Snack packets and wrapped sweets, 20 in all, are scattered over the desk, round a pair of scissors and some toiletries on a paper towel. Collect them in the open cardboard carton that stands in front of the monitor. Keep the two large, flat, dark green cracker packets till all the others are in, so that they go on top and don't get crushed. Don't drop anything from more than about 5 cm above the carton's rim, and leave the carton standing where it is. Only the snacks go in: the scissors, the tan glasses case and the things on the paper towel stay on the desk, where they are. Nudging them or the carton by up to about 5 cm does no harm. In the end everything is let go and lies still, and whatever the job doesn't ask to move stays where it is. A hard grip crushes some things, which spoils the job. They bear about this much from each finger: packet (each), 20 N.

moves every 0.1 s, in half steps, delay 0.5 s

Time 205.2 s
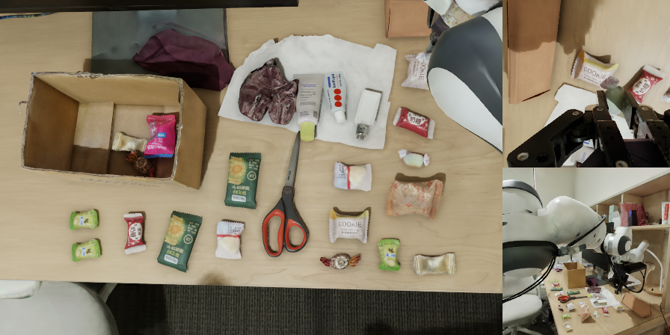C577 R539690322494600502516502401021e584607209

R498500504
R497500503
hold
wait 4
R478494495
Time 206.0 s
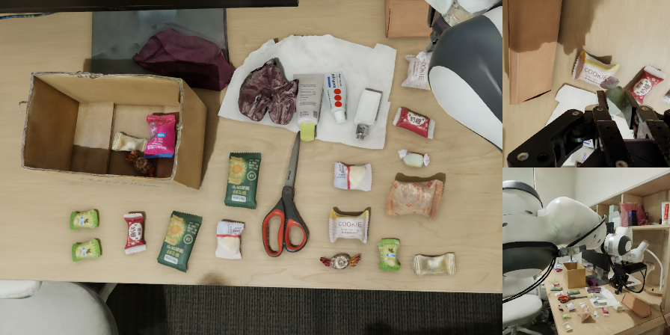C577 R539690322494600502516503401021e583607209

R454490491
R428482484
R410476478
R408474472
R408472466502506499500
R414472464502506496500
R421470463502508496500
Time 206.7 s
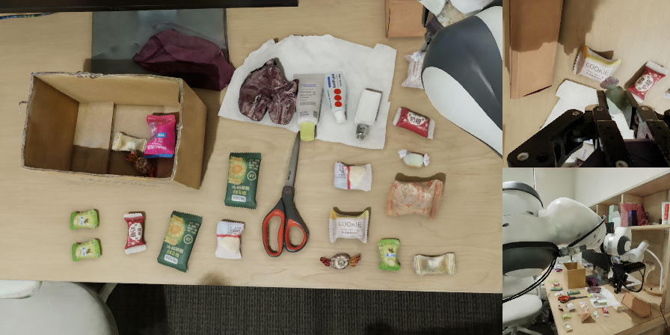C577 R534690322493600502518503402021e582607210

R421468463503506495500
R421466463503506495500
R423468465503506495500
R423468465503506495500
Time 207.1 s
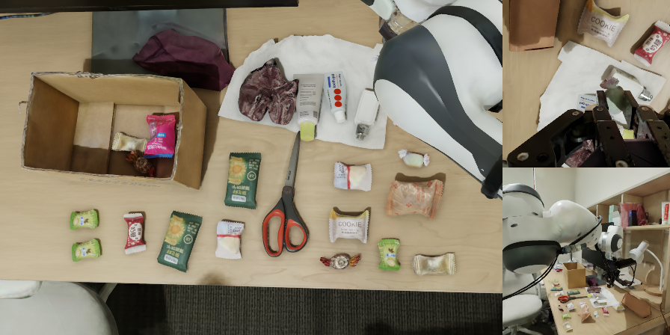C577 R519687320491600502518504402021e577607212

R421468466506508495500
R424468466506508495500
R423468465506506495500
R424468466505506493500
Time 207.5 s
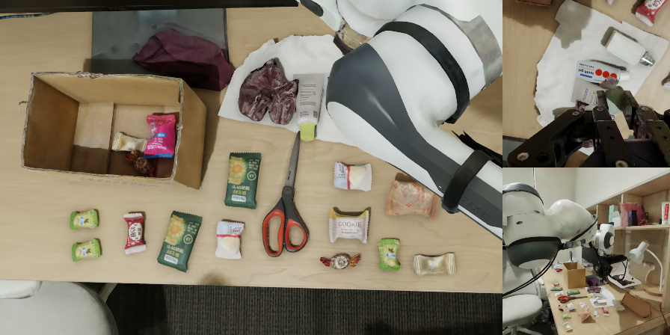C577 R505684317491600503518504402021e573605213

R425468468505506493500
R425468468505506493500
R425468471506508495500
R427468474506508495500
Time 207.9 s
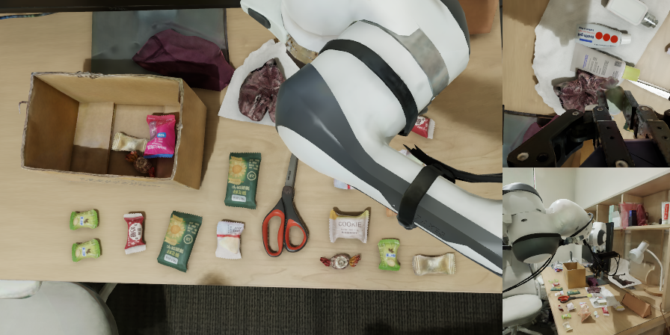C577 R489680313490599505518506402021e567603214

R427468477506508495500
R424466479506508495500
R424466482506508495500
R422470486506508495500
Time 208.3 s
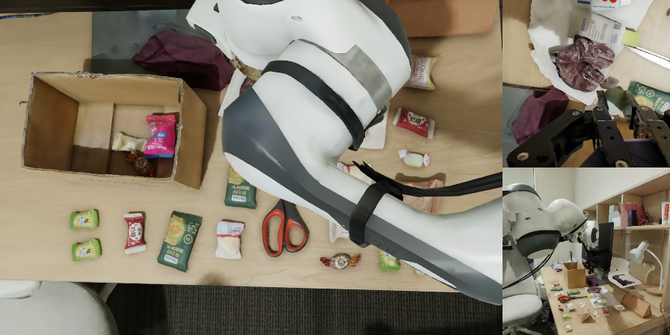C577 R477678309490599505518507402021e562602214

R423474490505508493500
R427478492505508493500
R428486497504508492500
R435492499504508492500
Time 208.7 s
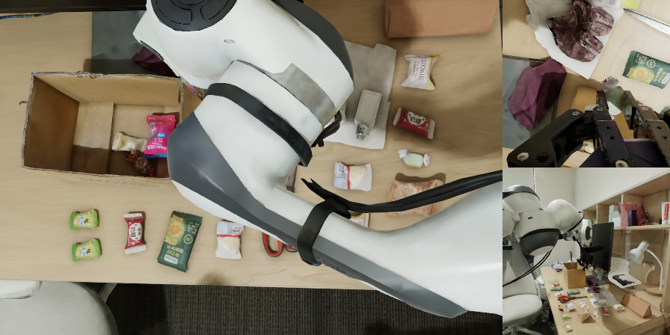C577 R462674305489599507518509402021e553601215

R443496502504508492500
R458500503502508493500
R471508505501508492500
R481514505499510493500
